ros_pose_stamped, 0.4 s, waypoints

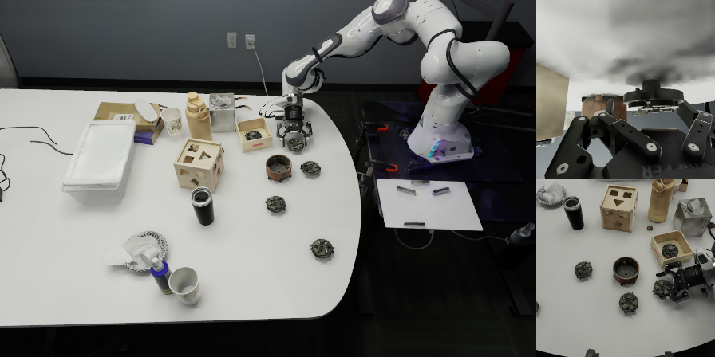R 468 -116 29, -7 84 -53, -100 -8 1, 88. Camera 533 977 1140, 3 -64 -77, -100 -4 0
pose: {position: {x: 0.4680, y: -0.1159, z: 0.0293}, orientation: {x: -0.644, y: 0.594, z: 0.357, w: 0.325}}
gripper: {position: 0.0876}

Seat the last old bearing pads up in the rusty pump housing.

pose: {position: {x: 0.4674, y: -0.1186, z: 0.0514}, orientation: {x: -0.684, y: 0.629, z: 0.272, w: 0.250}}
gripper: {position: 0.0875}
